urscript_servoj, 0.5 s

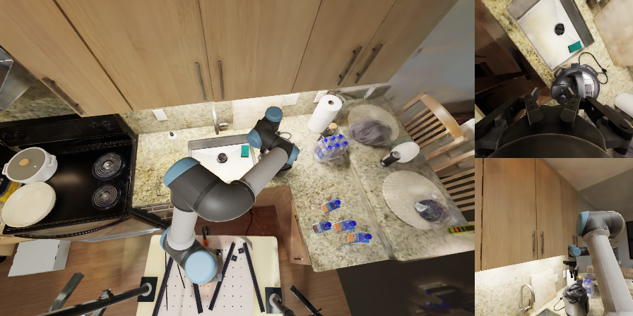R joints -219 -64 88 -114 -90 -102, 588 -303 399, 0 0 -100, 89 -45 0, 62. Camera 36 -145 1347, 45 0 -89, 0 -100 0
servoj([-3.8221, -1.1087, 1.5308, -1.9927, -1.5672, -1.7841])
rq_move(69)

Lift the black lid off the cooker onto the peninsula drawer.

servoj([-3.8789, -0.7908, 1.1446, -1.9241, -1.5699, -2.0293])
